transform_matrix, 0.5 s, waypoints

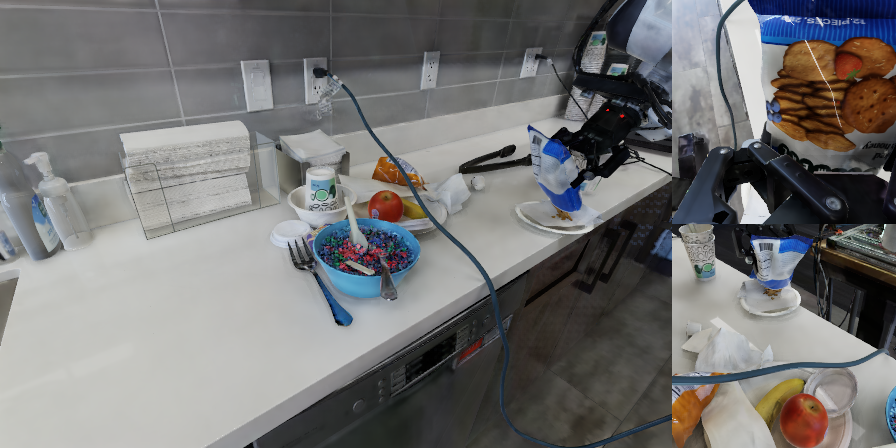R 486 -54 109, 20 65 -73, 96 -28 2, 81. Camera 194 667 367, 73 -46 -50, -54 -84 0
matrix: 0.188 0.961 0.203 0.486 0.706 -0.276 0.653 -0.054 0.683 0.021 -0.730 0.109; gripper: 0.081

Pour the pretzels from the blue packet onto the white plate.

matrix: 0.143 0.960 0.241 0.493 0.500 -0.280 0.820 -0.063 0.854 0.003 -0.520 0.116; gripper: 0.062
